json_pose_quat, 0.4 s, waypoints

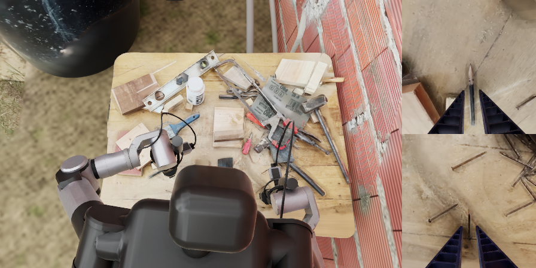R 198 -281 13, 25 5 -97, 20 -98 0, 22. L 272 142 14, 1 0 -100, -83 -56 -1, 24. Camera 15 -2 1302, 30 1 -95, 7 -100 1
{"right": {"position": [0.198, -0.281, 0.013], "rotation": [0.013, -0.987, -0.101, -0.128], "gripper": 0.022}, "left": {"position": [0.272, 0.142, 0.014], "rotation": [0.000, -0.883, 0.470, -0.005], "gripper": 0.024}}

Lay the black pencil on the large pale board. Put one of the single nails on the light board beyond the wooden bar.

{"right": {"rotation": [0.013, -0.986, -0.102, -0.129], "gripper": 0.021}, "left": {"position": [0.270, 0.140, 0.012], "rotation": [-0.001, -0.882, 0.471, -0.004]}}
